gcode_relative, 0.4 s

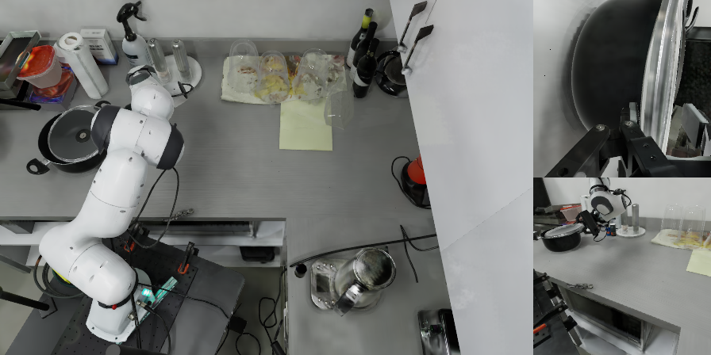R 486 359 129, -49 77 -41, -22 34 91, 44. Camera -71 -490 1360, 42 16 -89, 36 -93 0

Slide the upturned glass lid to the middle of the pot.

G91 G1 X7.1 Y-10.3 Z1.4 A0.0 B0.0 C0.0 S43.8
